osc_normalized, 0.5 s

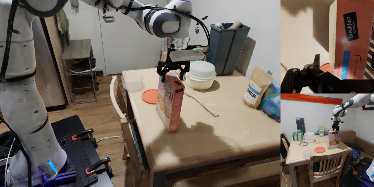R 596 -60 246, -2 0 -100, -96 29 2, 88. Camera 70 -615 688, 44 70 -56, 85 -53 0

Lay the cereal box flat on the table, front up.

[-0.007, -0.001, -0.002, 0.000, 0.000, 0.000, -0.09]
